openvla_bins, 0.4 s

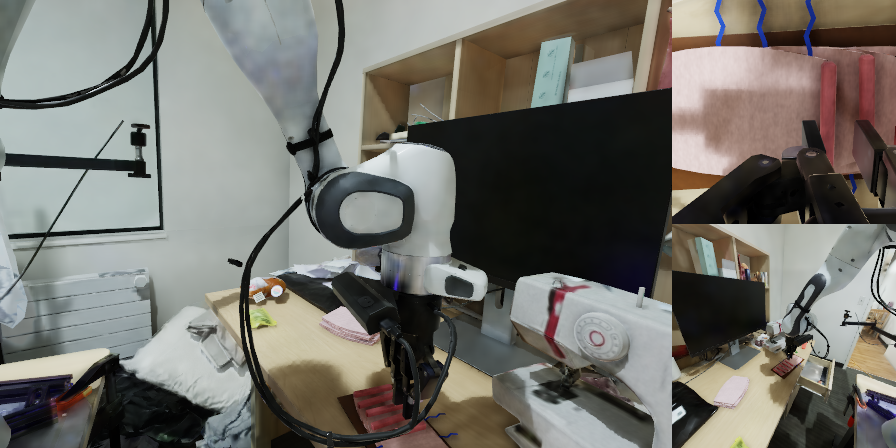R 96 246 452, -4 99 14, -32 -14 94, 23. Camera 374, 3 -99 -15

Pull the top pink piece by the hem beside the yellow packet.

128 128 128 128 128 128 65
